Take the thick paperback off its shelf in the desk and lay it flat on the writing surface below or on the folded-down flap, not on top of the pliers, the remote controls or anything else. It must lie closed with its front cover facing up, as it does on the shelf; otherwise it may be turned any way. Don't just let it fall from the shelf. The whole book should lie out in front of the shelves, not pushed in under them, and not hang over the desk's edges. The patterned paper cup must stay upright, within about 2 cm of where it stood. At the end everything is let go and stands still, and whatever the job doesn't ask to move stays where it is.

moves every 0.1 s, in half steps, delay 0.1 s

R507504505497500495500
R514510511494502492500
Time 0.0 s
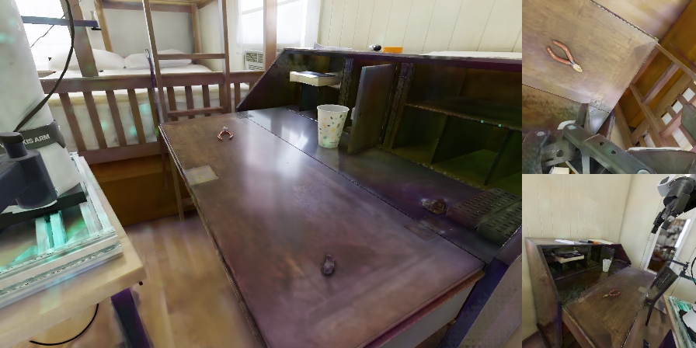C528 R436468445500596529419483556088e352419342

R534524527484502479500
R555536541476504467500
R578552559467506454500
R592564569462506448500
R606572578458504445495
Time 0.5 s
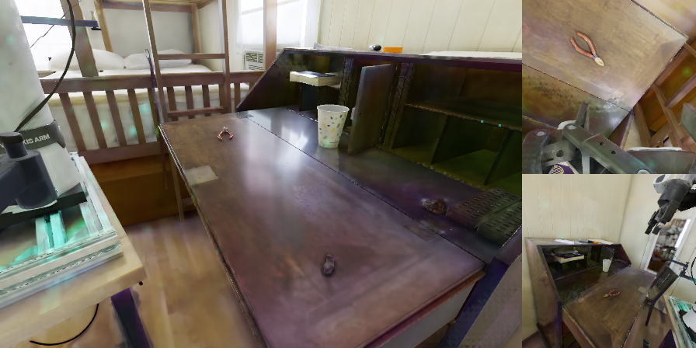C528 R444474451520597515418508557088e355415350

R611574584455500444495
R618574590456496446495
R619572596459492447500
R623574603462486448500
R626578608463482450500
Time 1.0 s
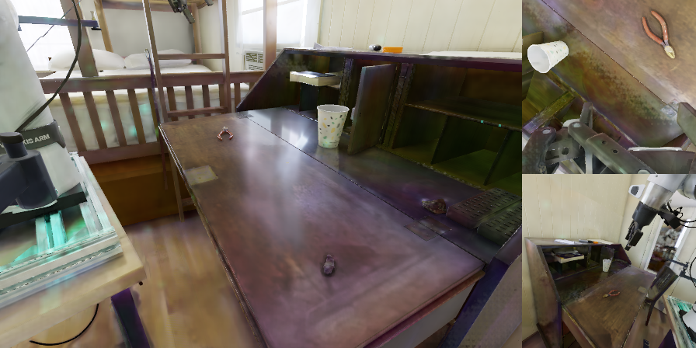C528 R463489464556582489428554544082e366410372

R626580613465478450495
R627584619469474453495
R628586616473472456495
R629588614477468456500
R629586609481464456500
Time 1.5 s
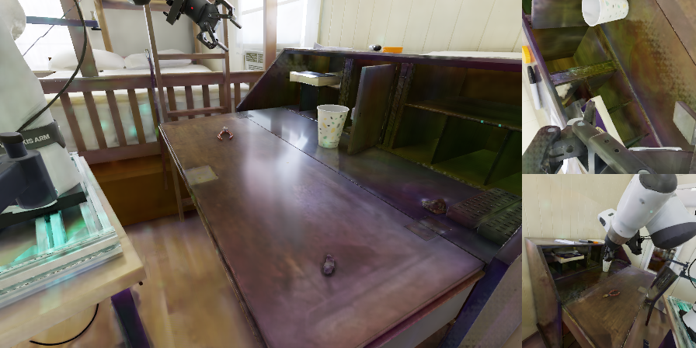C528 R485504481583554486447584514076e393411392

R624584605486460455500
R615578596490458455495
R609570588497454454495
R597558574502456456494
R587548563508456460500
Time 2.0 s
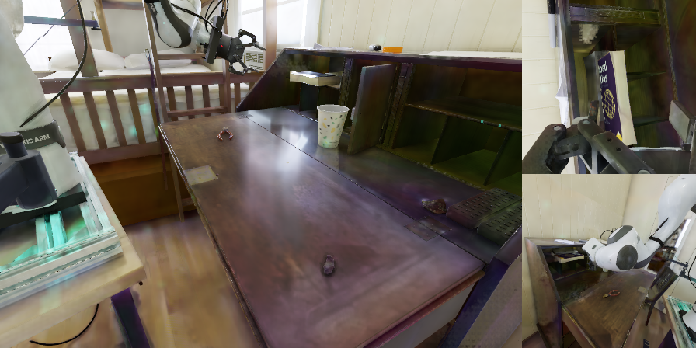C528 R506519497596527511473596494070e417422403

R570532549512462467500
R557520540512468471500
R538506530511478478500
R525498526511486486500
R512494519509492491500
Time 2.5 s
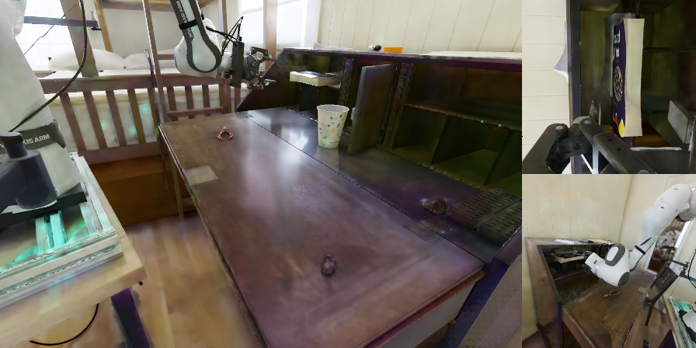C528 R516526502594511531490599495068e427430406

R507490514506496495500
R506490511504498495500
R506490508
R508490507
R507490505
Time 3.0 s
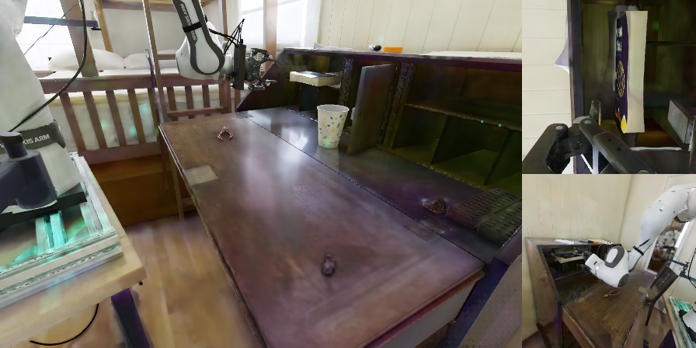C528 R516525504594509533492600496068e427431407

R506494503
R504496503
hold
hold
hold
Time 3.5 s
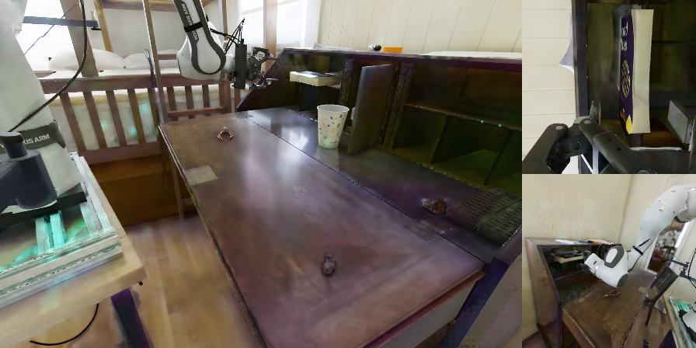C528 R517524504594507533493600497068e428432408

hold
R517508507
R534512514501500497500
R569522529503500494500
R595532541503500492500
R615534548504500491500
R625536555503500492500
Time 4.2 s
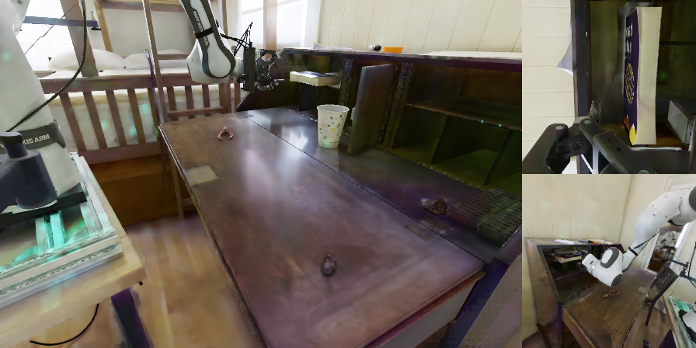C528 R528526508594502534498600499068e432438411

R615530553
R603526550e530580541
R576516542e516558535
R552508536
R527504526
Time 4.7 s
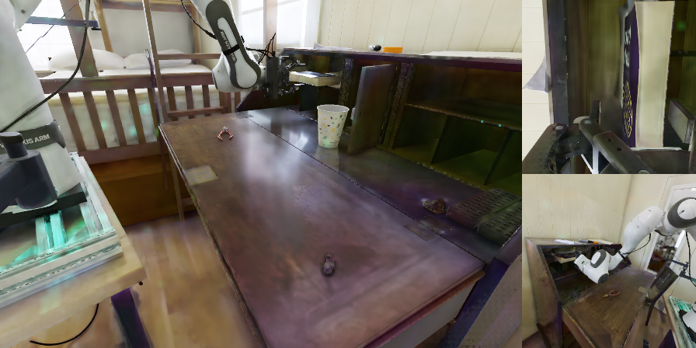C528 R545529514594498533502600501068e439450416

R515504517
R509506509498500505500
R506506503497500506500
R504506503497500506460
R504506503497500506460
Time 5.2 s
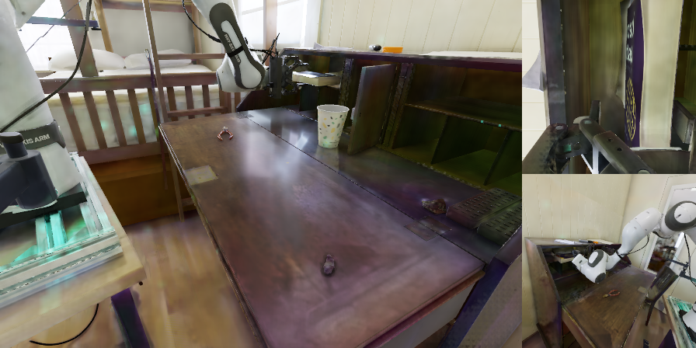C528 R546529516594498534501600501066e439453417

R504504500497502504460
R504502498497502504460
R504498498498502501460
R504494498497502499461
R504492498499502498467
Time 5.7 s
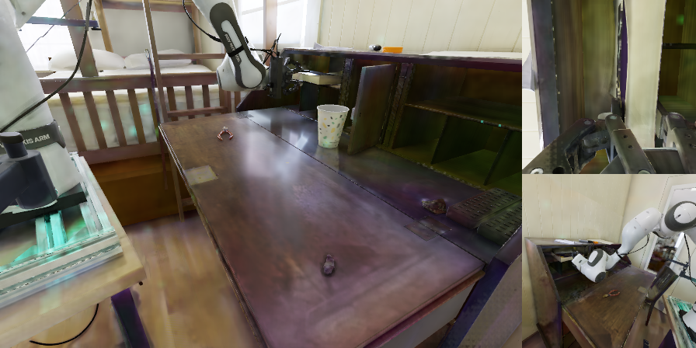C528 R546531516594501534499600500033e439453417

R502492499499500498467
R500492500502500499467
R500494500
R500496500
hold
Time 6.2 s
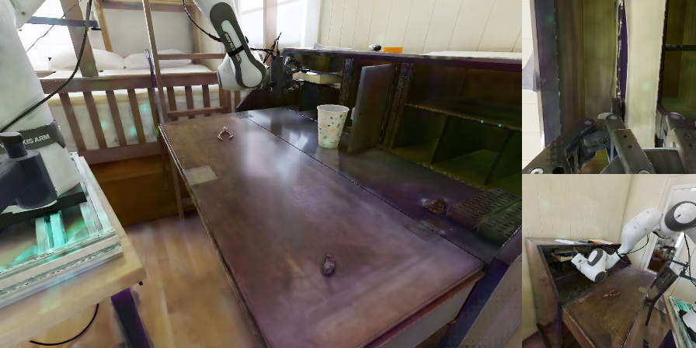C528 R547530516594501533499600500033e439453417

hold
R497490499
R497482499
R497482499
R497484499e488486504
R495488498e490488503
R495490498
R495490498
R495492498
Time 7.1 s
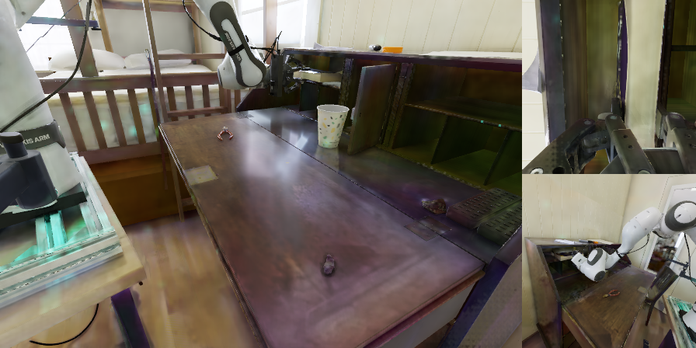C528 R547529516594500533500600500033e439453418

R495492498
R495494498
R494498497
R495502496
R495504496
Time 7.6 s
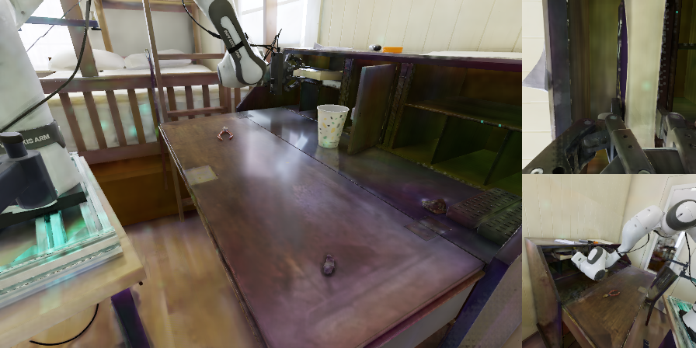C528 R547528516594500534500600500033e438452418

R498502496
hold
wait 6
R491502496
R480500492
R455500483
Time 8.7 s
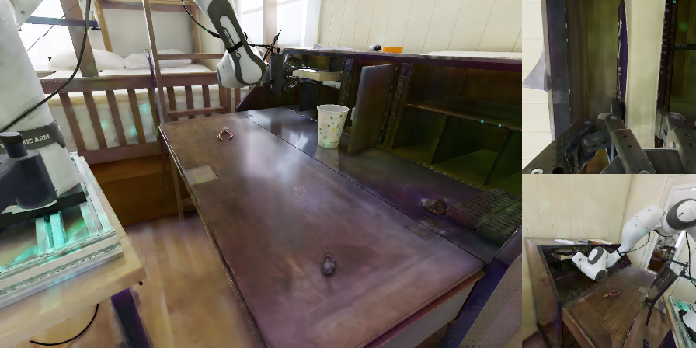C528 R546528516594501534499600500033e437450417

R431496475
R403492465
R381490458e441426495
R374498453497502504490e436422490
R375506450493502508490
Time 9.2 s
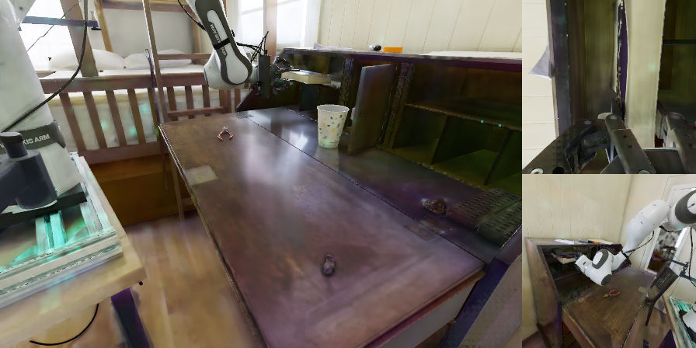C528 R531530511594503534497600500033e432443416

R403520456485500523490
R433534462480500535490
R461554473474500545490
R480570483468498548490
R492586493474498541490
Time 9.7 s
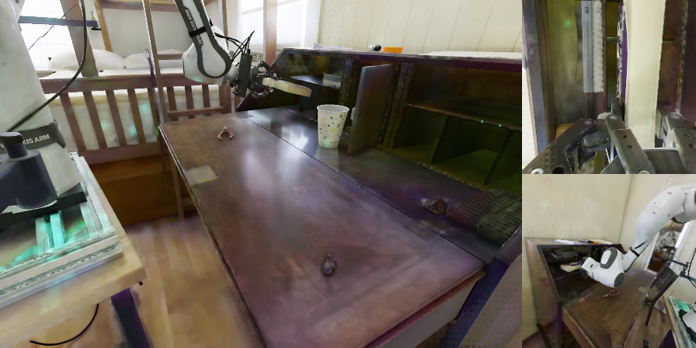C528 R517539504591528531474596489032e426435414

R499598503478496532490
R504594512485496519490
R507594519489498510490
R512576523494498505490
R513558525
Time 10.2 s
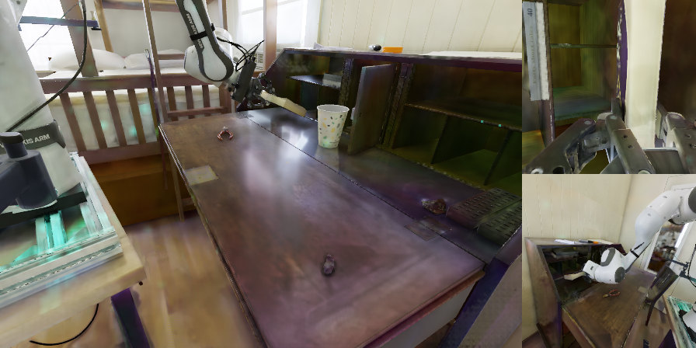C528 R515554501585543529461590481032e429437413

R516534526
R516518526
R516508526498496496540
R515508524498496496540
R511508521496496497540
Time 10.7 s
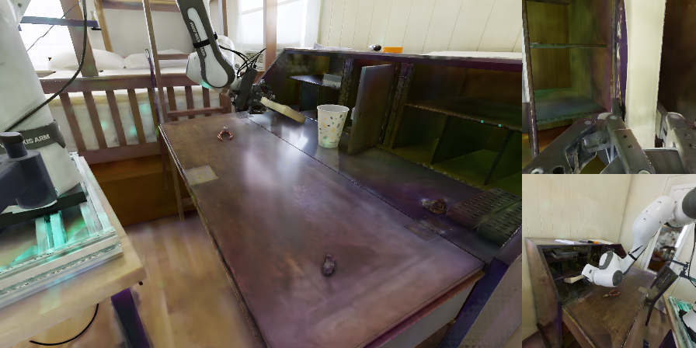C528 R516557502585544528460590481040e431440415

R507510517497498499536
R503510510498498501527
R499508503500500500519
R497504499500500500511
R498500496
